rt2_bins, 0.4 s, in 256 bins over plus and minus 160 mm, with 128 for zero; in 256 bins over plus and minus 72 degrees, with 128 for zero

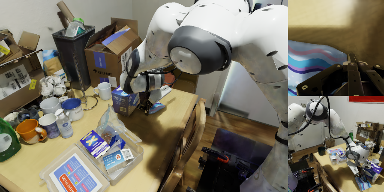R 549 -219 13, -2 0 -100, 22 97 -1, 0. Camera 214 420 673, 39 -70 -60, -88 -48 0

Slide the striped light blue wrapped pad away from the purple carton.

0 121 98 128 128 129 140 253
